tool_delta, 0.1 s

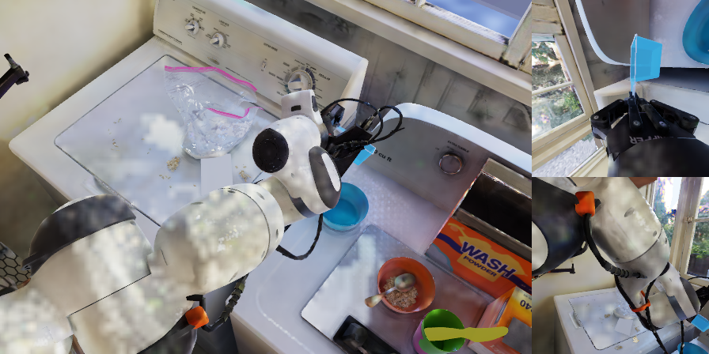R 156 776 646, 44 60 67, -49 78 -39, 5. Camera 934, 0 84 54, 100 0 0

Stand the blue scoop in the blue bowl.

R524535447510477486495
